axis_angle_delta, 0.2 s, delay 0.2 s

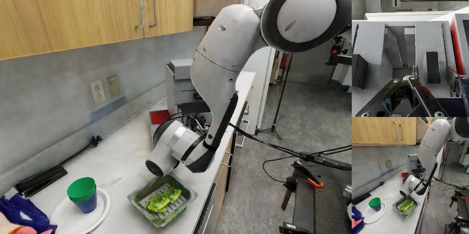R 591 -115 145, 13 -99 0, 1 0 -100, 44. Camera 241 512 545, 53 -70 -47, -80 -59 -3

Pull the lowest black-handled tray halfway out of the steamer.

position: -0.3 0.0 -0.1; rotation: -0.29 0.49 0.82 0.5; gripper: 4.4
